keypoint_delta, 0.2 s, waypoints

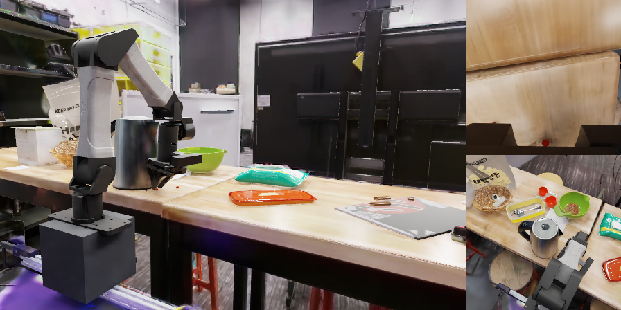R -230 235 959, -7 99 8, -63 2 -77, 21. Camera 252, 0 14 99, 100 -2 0

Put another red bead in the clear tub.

R500507502496502491501500498
